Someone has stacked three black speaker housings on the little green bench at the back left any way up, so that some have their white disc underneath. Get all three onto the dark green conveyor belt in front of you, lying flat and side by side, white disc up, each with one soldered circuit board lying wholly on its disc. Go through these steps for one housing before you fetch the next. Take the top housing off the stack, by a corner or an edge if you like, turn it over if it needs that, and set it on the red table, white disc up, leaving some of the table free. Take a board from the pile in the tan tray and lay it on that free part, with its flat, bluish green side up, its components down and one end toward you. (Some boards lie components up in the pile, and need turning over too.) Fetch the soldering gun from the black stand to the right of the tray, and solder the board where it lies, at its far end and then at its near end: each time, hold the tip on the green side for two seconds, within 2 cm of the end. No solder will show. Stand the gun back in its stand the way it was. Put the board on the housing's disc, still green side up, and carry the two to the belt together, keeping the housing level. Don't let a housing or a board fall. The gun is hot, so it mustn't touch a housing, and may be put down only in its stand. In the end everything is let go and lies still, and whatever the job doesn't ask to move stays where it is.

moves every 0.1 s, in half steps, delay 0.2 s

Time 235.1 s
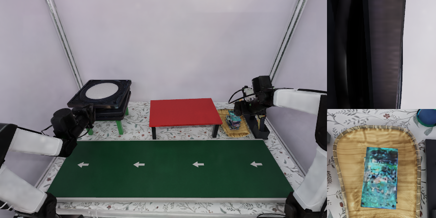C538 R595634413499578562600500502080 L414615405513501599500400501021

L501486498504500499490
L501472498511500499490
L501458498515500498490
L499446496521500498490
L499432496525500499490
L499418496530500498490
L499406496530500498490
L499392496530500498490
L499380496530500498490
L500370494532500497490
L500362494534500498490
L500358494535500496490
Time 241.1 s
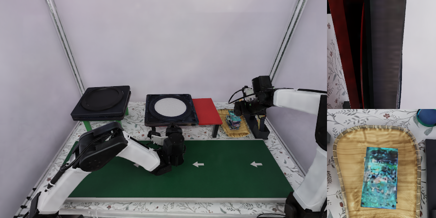C538 R595634413499578562600500502080 L507633391500499600504400499020

L503500497
L503500497
L503500497
hold
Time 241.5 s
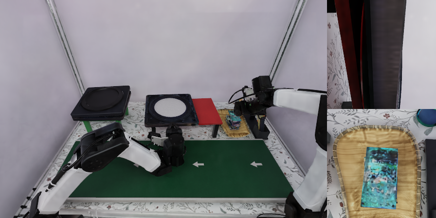C538 R595634413499578562600500502080 L507634391499498600503400498020

hold
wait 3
R496510505500502500500 L502500499500502500522
R495520511500506500500 L501502498500502500522
R494528515500510500500 L501500498500502500520
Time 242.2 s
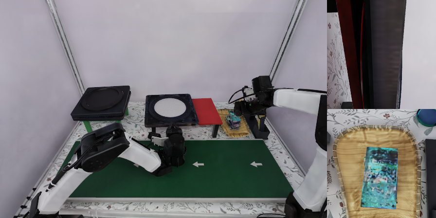C538 R595634413499578562600500502080 L507634391498498600503400498021

R492530521502512501500 L499506498
R491526524504514499500 L498506499
R488520528506512500500 L498506499
R491516529508510500500 L498508499
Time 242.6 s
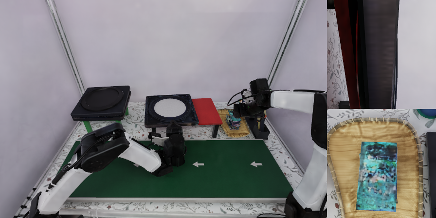C538 R596639413500580559600500499080 L507633391499498600501400498041

R495512532508508500500 L498506499
R497510532508506500500 L498506499
R496510534509504498500 L498506499
R495508536511502499500 L498506499
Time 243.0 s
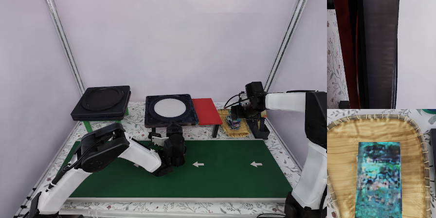C538 R595645416502581558600500496080 L507633391499498600501400498041

R497504539513502500500 L498506499
R495502538513502500500 L498506499
R495500536513502500500 L498506499
R496498534511502499500
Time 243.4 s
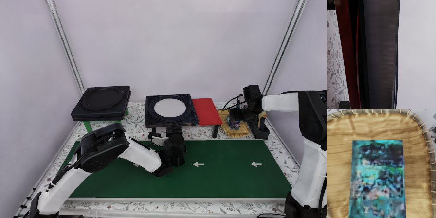C538 R595650418503581558600500496080 L507634391499498600502400498041

R495488530511502499500
R495486530511502499500
R497484530513502500500
R496486534513502500500
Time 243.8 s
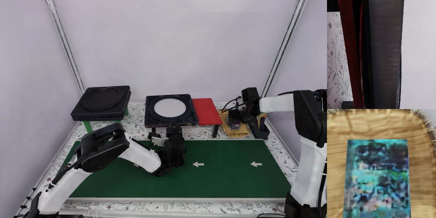C538 R595653419503582557600500496080 L507634391499498600503400498041

R496488534513502500500
R497484530513502500500
R497478530513502500500
R498472529513502500500
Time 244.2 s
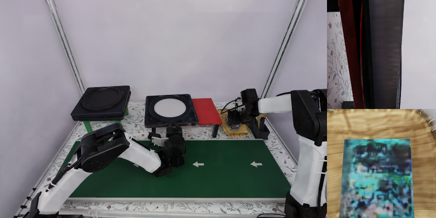C538 R595656420503582557600500496080 L507634391499498600503400498041

R496472526513502500500
R497474524511502499500
R497472524511502499500
R497474524511502499500
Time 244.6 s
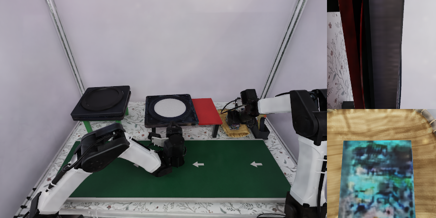C538 R595656421503581558600500496080 L507634391499498600503400498041

R497480518508502500500
R495490509
R496498501
R496500499
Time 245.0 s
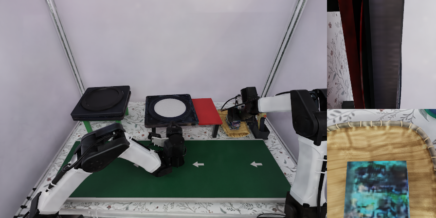C538 R595653424504579562600500495080 L507634391499498600503400498041

hold
hold
hold
R501502498500500500494
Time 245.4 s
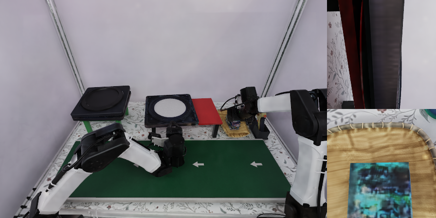C538 R595652424504578562600500494080 L507634391499498600503400498041

R501502498500500500494
R501502498500500500488
R501502498500500500488
R501502498500500500488
R501502498500500500488
